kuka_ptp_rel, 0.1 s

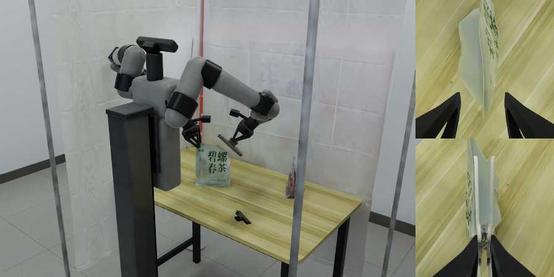R joints -52 33 -59 -75 15 -13 -79, 438 -30 219, -37 57 -73, 84 54 -1, 12. L joints -73 58 -98 -118 66 28 5, 333 97 198, 27 -38 -89, -82 -57 -1, 43. Camera -1075 -1114 901, 73 60 -34, 63 -77 0

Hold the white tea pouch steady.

R: PTP_REL {A1 0.00, A2 -0.11, A3 0.00, A4 0.02, A5 -0.01, A6 0.08, A7 0.05}
R: GRIP(0.0)
L: PTP_REL {A1 0.13, A2 -0.09, A3 0.02, A4 0.16, A5 -0.05, A6 -0.06, A7 0.04}
L: GRIP(43.7)
